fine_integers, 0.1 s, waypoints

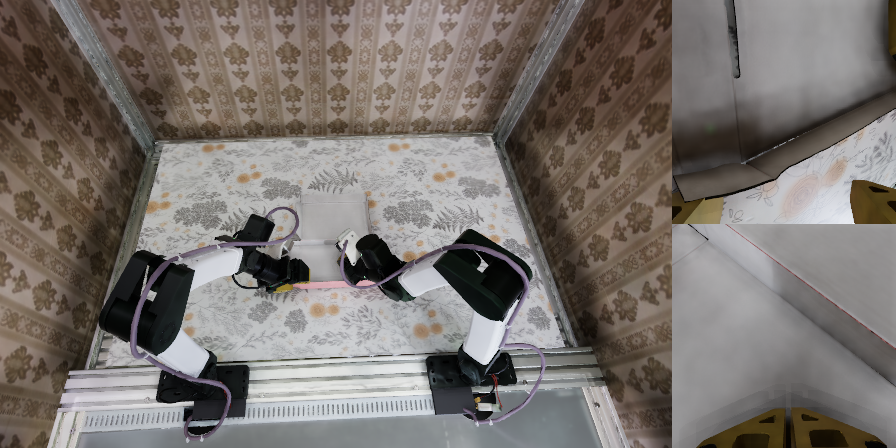R 300 -27 14, 56 52 -64, 68 -73 0, 0. L 224 94 39, -4 -63 -77, 2 -78 63, 52. Camera -146 25 935, 52 -3 -86, -5 -100 1
29988,-2673,1438,-24180,-9513,-11324,0,22438,9361,3909,24575,35,-603,5188

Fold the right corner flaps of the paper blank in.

28777,-3799,-302,-24879,-9745,-10264,0,24166,8042,4196,24519,-145,-338,5220
